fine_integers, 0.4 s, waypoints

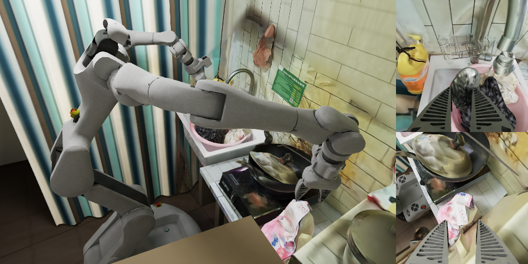R 500 -536 306, 13 23 -97, 87 -50 0, 65. L 564 367 278, 57 -1 -82, -2 -100 0, 43. Base. Camera -93 -1000 1021, 32 76 -56, 92 -38 0
49972,-53559,30554,-25847,-15003,-3411,6491,56442,36700,27767,29961,-244,9335,4329,0,0,0

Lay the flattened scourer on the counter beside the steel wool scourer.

49968,-53554,30559,-25832,-15005,-3431,6634,49755,29069,21888,30155,-1267,8365,0,0,0,-1
